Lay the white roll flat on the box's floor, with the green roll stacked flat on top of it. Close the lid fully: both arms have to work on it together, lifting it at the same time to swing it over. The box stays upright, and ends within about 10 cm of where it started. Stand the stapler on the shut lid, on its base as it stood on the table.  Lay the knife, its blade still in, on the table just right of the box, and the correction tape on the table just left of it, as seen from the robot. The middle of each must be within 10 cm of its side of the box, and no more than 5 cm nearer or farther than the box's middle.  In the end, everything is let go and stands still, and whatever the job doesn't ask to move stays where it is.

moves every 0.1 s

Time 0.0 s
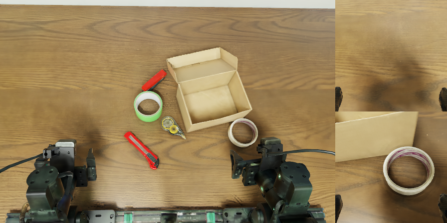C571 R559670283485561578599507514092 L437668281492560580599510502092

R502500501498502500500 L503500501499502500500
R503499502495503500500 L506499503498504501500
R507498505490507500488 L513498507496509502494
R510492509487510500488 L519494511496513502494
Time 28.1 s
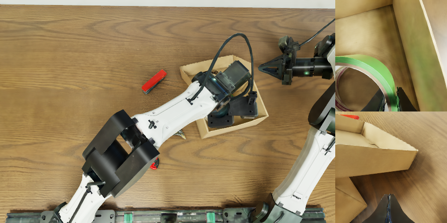C571 R578674351415546524540528587000 L546676307541591500499500400017

L498506499499500501511
L499502499
L499502498
L500500499
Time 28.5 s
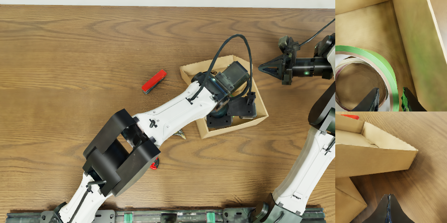C571 R578674351415546524540528587000 L546677307540592499499500400023

L500488499
L501476500
L502466501500496497500
L506458504501492492500
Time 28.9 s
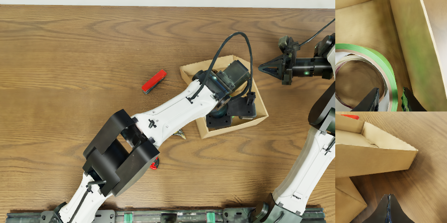C571 R578674351415546524540528587000 L544676306538592497500497400023

L505456505501485488500
L504451505501479484500
L497454505499476484495
L491461504496475485495
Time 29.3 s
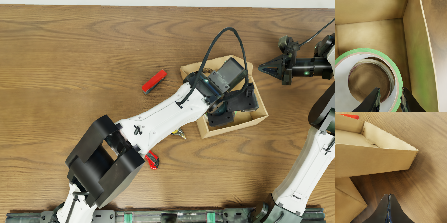C571 R578674351415546524540528587000 L545668309549587507517499401020

L484468507495474485494
L479470509494474485500
L476470511494474485500
L476470512495475484500
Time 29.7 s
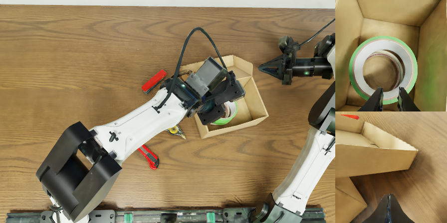C571 R578674351415546524540528587000 L538664313557580518540492409016

L476472511496475484495
L477475510495475484495
L477477511495475484500
L476478512495475484500
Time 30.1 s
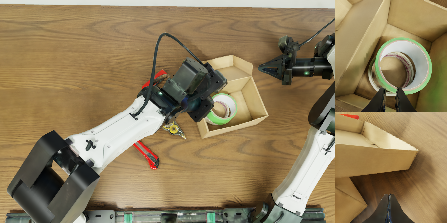C571 R578674351415546524540528587000 L531661316563571530558482421011

L475480513496474485500
L474480514496474485500
L474482514496474485500
L473483515497473485500
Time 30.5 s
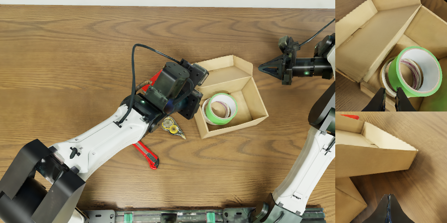C571 R578674351415546524540528587000 L524660320564563543571470436011

L475485514497473485495
L477486513497473485495
L478490513496473485493
L479492512497472485500
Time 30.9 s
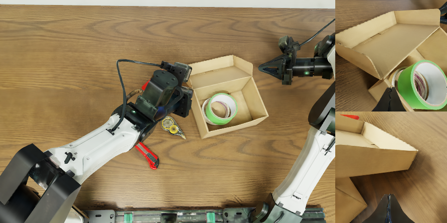C571 R578674351415546524540528587000 L518660323561557556579459455000

L480502512498478488500
L482508510498484492500
L484513509499490495500
L486517508498493497500
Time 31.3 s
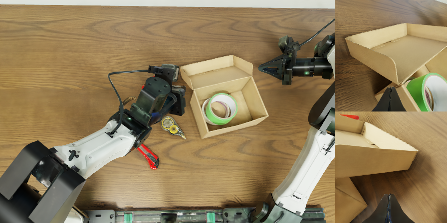C571 R578674351415546524540528587000 L514663326558551564581452466000

L489517505498495499500
L494513503498496499500
L497509502499497499500
L498509502499497499500
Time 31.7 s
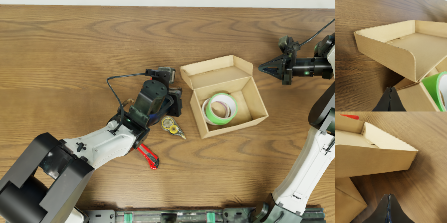C571 R578674351415546524540528587000 L512668327556552564581452467000

L497509501499497499500
L497509502499497499500
L497508502499497499500
L497507502
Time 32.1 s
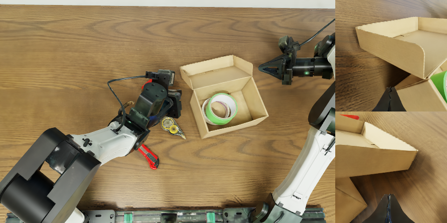C571 R578674351415546524540528587000 L512671326556552564581452468000

L497504502
L497502502
L498500502
L498499503
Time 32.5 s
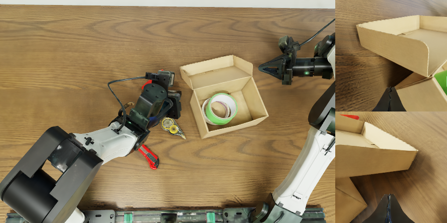C571 R578674351415546524540528587000 L512672326556552564581452468000

L498499502
L498499503
L498499503
L498499502
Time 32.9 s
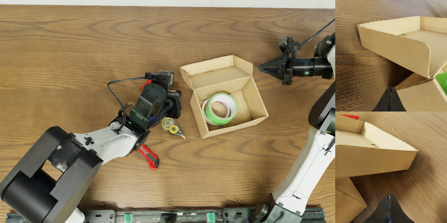C571 R578674351415546524540528587000 L511672327556552564581451469000

L499499502
hold
hold
hold
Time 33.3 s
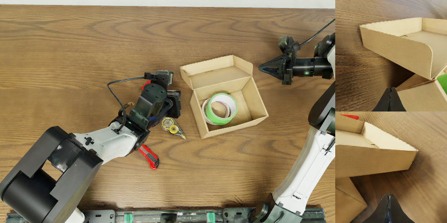C571 R578674351415546524540528587000 L511672327555552565582451470000

hold
R500492500498503498514
R501484500497505495506
R500468498493509491505
R499459496489513488500
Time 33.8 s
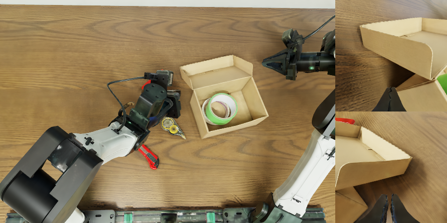C571 R579665352420552530547523586006 L511672327555552565582451470000

R497457493486516486507
R496459490483518486505
R493472485481520486507
R492485481481520486505
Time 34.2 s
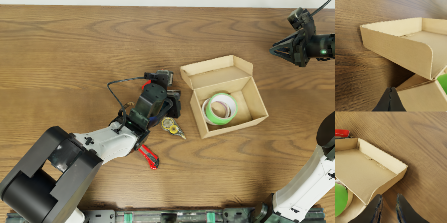C571 R576645350435567537563519576016 L511672327555552565582451470000

R487501473481521485508
R484510469481521484506
R481517464482521484508
R482521464484520485505
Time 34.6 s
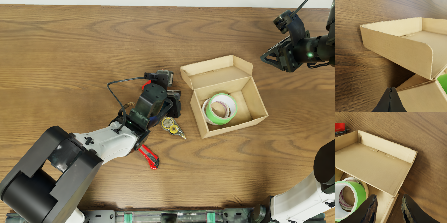C571 R567642341454580538577515562026 L511672327555552565582451470000

R489523470486518487500
R490526471486518487506
R489528470487518487506
R489527471488516488500
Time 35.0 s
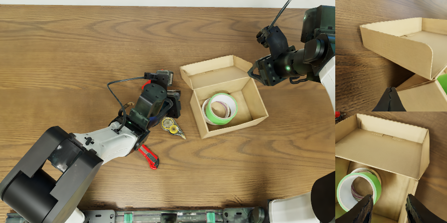C571 R559645331469589535586510550032 L511672327555552565582451470000

R490529472489517486505
R491533473489518485505
R494533476490516486500
R502540485492513490500
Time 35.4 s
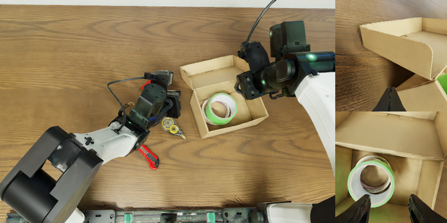C571 R553650323483594531592503540037 L511672327555552565582451470000

R508548492495510493500
R508555491495507495500
R506557489494504496500
R505553490494502496500
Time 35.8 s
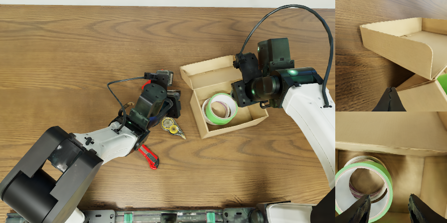C571 R553662323488593533594500534037 L511672327555552565582451470000

R505546490494502497500
R505545491493501497500
R504543492492501497500
R504541492492501497500
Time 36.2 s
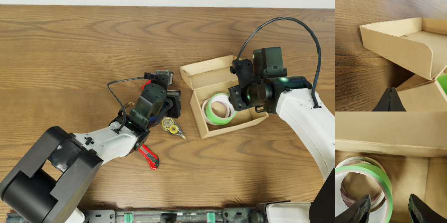C571 R553669323488593534594500534037 L511672327555552565582451470000

R504535491492501497500
R505529490493501497500
R505525491493501497500
R505524490493501497500
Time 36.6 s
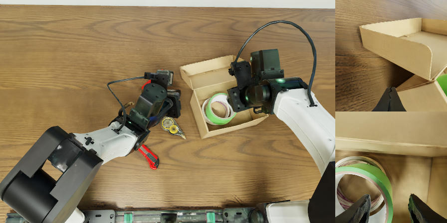C571 R553671323488594533594500534037 L511672327555552565582451470000

R505523491493501497500
R505523491494501497500
R504519492495501498500
R502510495497500499463
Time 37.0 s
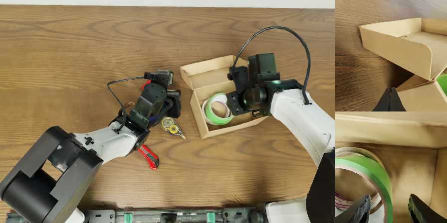C571 R554677320490595528594500533025 L511672327555552565582451470000

R501503499499500499463
R501501500500500500487
R500501500500500500491
R500501500500500500491
R500501500500500500491
R498497500
R496494501
R494494502
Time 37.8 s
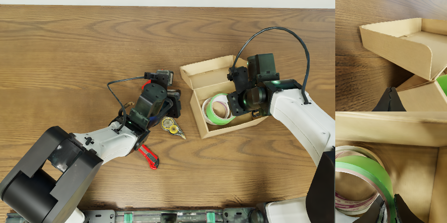C571 R554677320491596528594499533010 L511672327555552565582451470000

R491493504
R489493505
R490494505
R493496505
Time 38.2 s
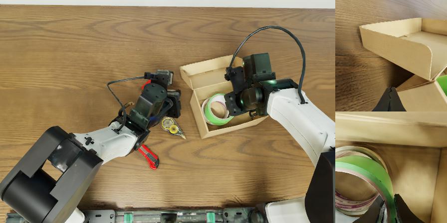C571 R553677320492596528594498533010 L511672327555552565582451470000

R494496505
R494496505
R494496505
R494496505
R494495505
R495496504
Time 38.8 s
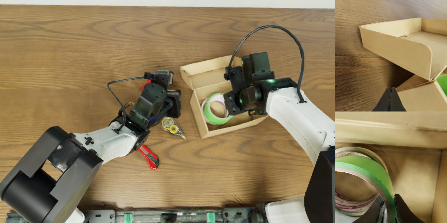C571 R552677321492596528594498533010 L511672327555552565582451470000

R496496503
R497496502
R498496502
R499496502
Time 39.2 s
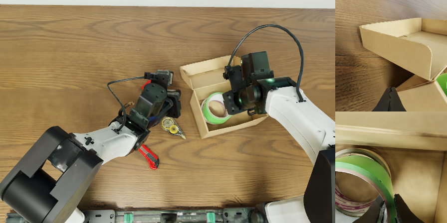C571 R551676321491596528594500533010 L511672327555552565582451470000

R500497502
R501497501
R502498500
R502498501
R502498501
R502498501
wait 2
R499499503
R496500505
R497503504
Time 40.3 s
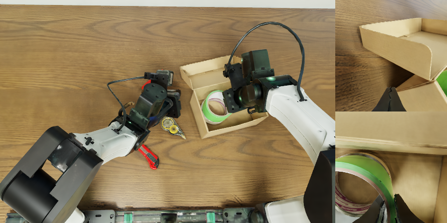C571 R551675322490595529594500534010 L511672327555552565582451470000

R498508502
R500509500
R500508500
R500506499
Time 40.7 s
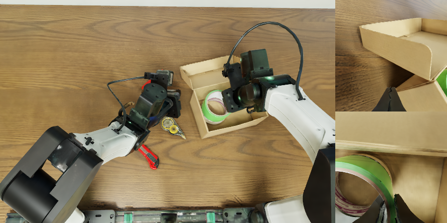C571 R550676323490595529594500534010 L511672327555552565582451470000

R500507499
R500507499499501499522
R500507499499501499522
R500506498498501499516
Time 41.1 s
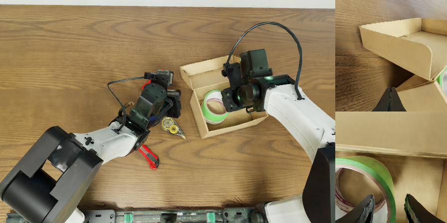C571 R550676323490595529594500534030 L511672327555552565582451470000

R501505497
R501504498
R501502498
R501491498
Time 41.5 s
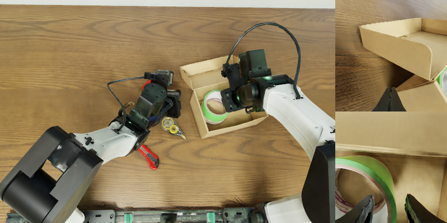C571 R550677323490596528594500533031 L511672327555552565582451470000

R501480498
R500463501
R499446508505499501500
R500432512507499501493
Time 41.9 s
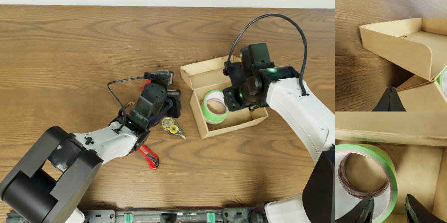C571 R551669320491597521594501533029 L511672327555552565582451470000

R503425514508499501493
R511438521509495506493
R518454525511491511500
R527473526509487515495
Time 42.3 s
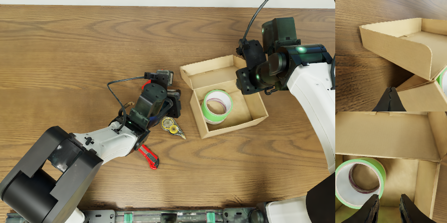C571 R555653327486595529594504534020 L511672327555552565582451470000

R526485526508482517500
R514493520506483515500
R512496519506482515500
R514494523508481517500
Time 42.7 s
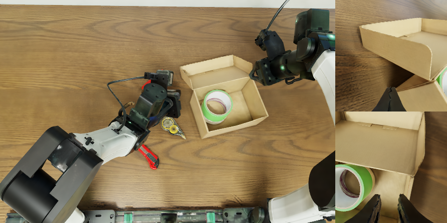C571 R564653334470591529588515544018 L511672327555552565582451470000

R513492522508484515500
R515496522509483516493
R515496524511481518493
R517502526512480521494
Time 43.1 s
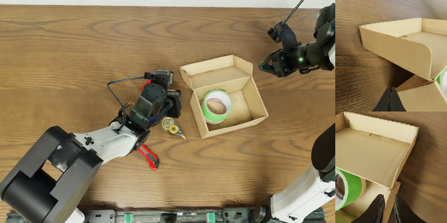C571 R572655342453584527579526555010 L511672327555552565582451470000

R517509523513480522500
R510514518514480522500
R505515516516481521500
R501506512515485516500
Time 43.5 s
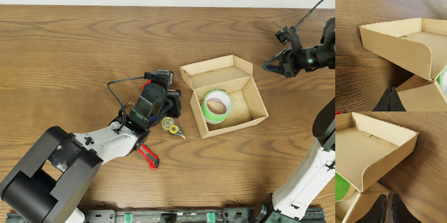C571 R577664346433572521562538568007 L511672327555552565582451470000

R499505509515488514500
R499503507514490512500
R500505506512492512500
R502506505509493511500
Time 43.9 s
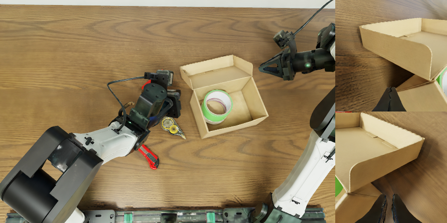C571 R576669347424563518551540576007 L511672327555552565582451470000

R502504504509495509500
R502499505509497507500
R502497504508498507493
R502498504507498507493
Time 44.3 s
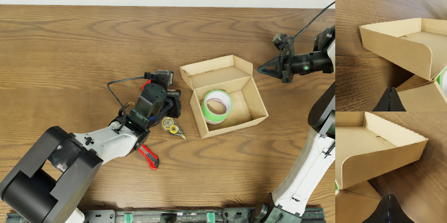C571 R576672348421559517546539580000 L511672327555552565582451470000

R503501504506498507500
R503503503506498507500
R503501504506498506500
R503497504505499505500
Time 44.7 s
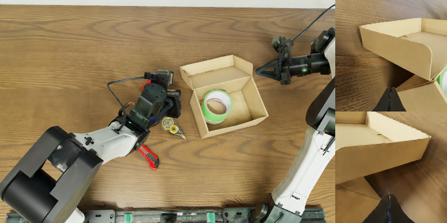C571 R575675348418556515542540582000 L511672327555552565582451470000

R504494504505500504500
R504493503505501504500
R503493503504502504500
R503494503504502504500
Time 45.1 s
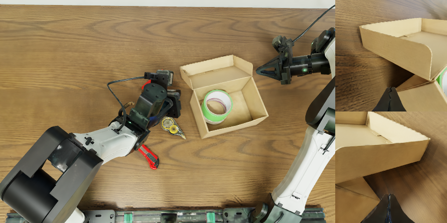C571 R576674348417554516541538583000 L511672327555552565582451470000

R503495502503501503500
R501496501
R500498501
hold
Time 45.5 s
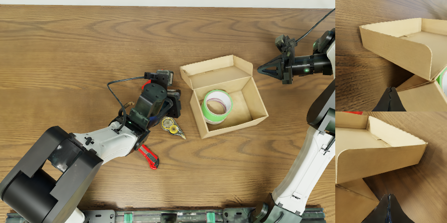C571 R576673348416552518541537583000 L511672327555552565582451470000

hold
hold
hold
hold
R499504501503500499500 L500507504
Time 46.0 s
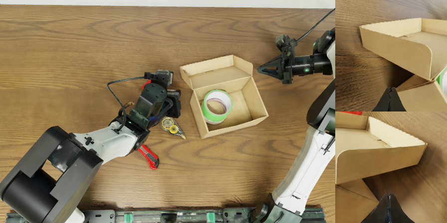C571 R576673349416552518541537584000 L511672327555552565582451470000

R498508503506500497500 L500514509
R494514503511501495500 L499526516
R491513501513501494500 L499532520
R490498499510501495500 L500526515
